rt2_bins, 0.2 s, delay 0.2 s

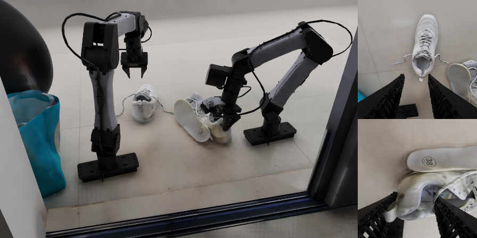R 56 -127 67, -1 22 -98, 99 11 1, 71. L 320 139 184, 23 -2 -97, -23 -97 -3, 48. Camera -857 335 778, 79 -25 -57, -31 -95 0

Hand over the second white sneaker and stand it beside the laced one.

0 133 118 135 129 127 125 173 119 116 135 122 122 132 38
